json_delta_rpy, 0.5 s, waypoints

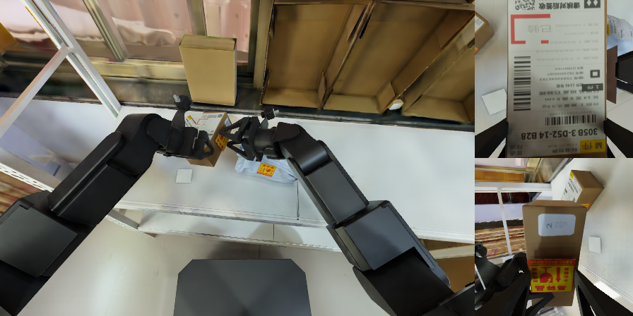R 538 47 198, 33 87 -37, -12 -35 -93, 47. L 511 121 184, 25 -46 -85, -32 -87 38, 72. Base. Camera 218 24 651, 50 0 -87, -1 -100 0

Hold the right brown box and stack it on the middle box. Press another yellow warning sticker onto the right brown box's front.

{"right": {"position": {"x": 4.0, "y": 8.0, "z": -6.0}, "rotation": {"roll": 0.2, "pitch": 0.0, "yaw": 0.5}, "grip": 0.44}, "left": {"position": {"x": -0.7, "y": 0.0, "z": -0.7}, "rotation": {"roll": -0.1, "pitch": 0.1, "yaw": -0.1}, "grip": 0.55}}
